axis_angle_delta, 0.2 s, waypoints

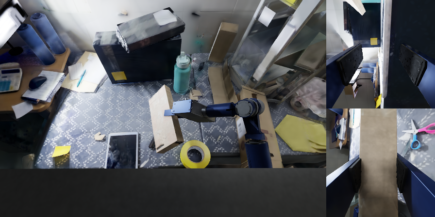R 458 -31 199, 33 66 -68, 12 -74 -66, 35. L 224 209 12, 100 -6 -1, -1 0 -100, 57. Base. Head 0 57. Camera 120 2 776, 54 0 -84, 0 -100 0

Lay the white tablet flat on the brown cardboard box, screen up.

right position: 0.0 0.0 0.0; rotation: -0.49 0.85 0.22 0.1; gripper: 0.0
left position: 0.2 -0.1 -0.1; rotation: 0.06 0.62 -0.78 0.3; gripper: 5.6
base: 0.0 0.0 0.0
head: 0.0 -0.1
